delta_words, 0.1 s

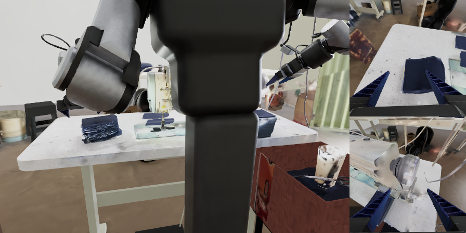R 439 131 973, -49 57 65, 80 0 60, 103. L -351 225 818, -34 66 67, 89 -1 45, 103. Camera 331, 0 28 96, 100 0 0

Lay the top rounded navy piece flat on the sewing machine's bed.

L up 1 near 8 ccw 1
